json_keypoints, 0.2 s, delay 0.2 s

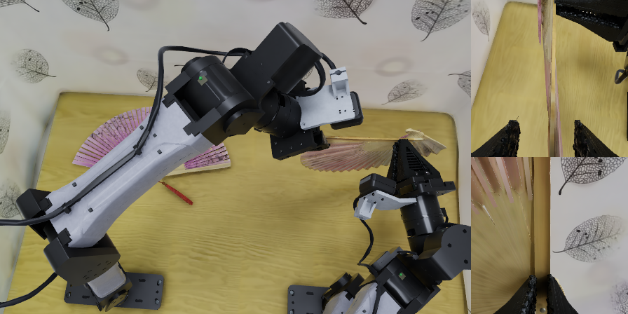R 249 -280 278, 98 20 4, 1 -24 97, 10. L 242 -135 321, 12 -66 -74, -99 -16 -1, 39. Camera -16 -22 876, 35 2 -93, 7 -100 0
{"right": {"points": [131.1, -304.3, 273.4, 248.3, -276.6, 263.0, 248.8, -283.9, 292.5]}, "left": {"points": [227.9, -55.4, 410.4, 212.8, -139.4, 321.0, 271.1, -130.2, 321.9]}}

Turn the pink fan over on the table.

{"right": {"points": [131.1, -303.7, 274.9, 248.6, -277.3, 267.0, 248.9, -283.5, 291.4]}, "left": {"points": [227.5, -62.7, 411.9, 212.2, -148.8, 324.5, 271.1, -140.5, 326.2]}}
